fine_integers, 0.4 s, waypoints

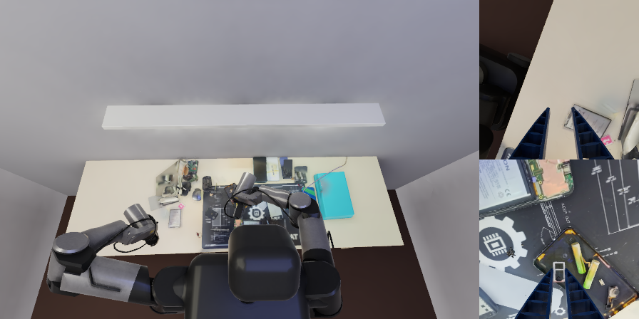R 373 -13 37, 0 0 -100, 28 96 -1, 13. L 197 417 126, -7 15 -99, 90 44 0, 26. Camera 61 28 1272, 42 -2 -91, -1 -100 2
37317,-1272,3657,-4491,-31069,81,1342,19710,41718,12629,-15867,-25395,-1339,2569

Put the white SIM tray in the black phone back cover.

37166,-1097,3664,-4502,-31066,77,590,19723,41722,12619,-15874,-25391,-1342,2640
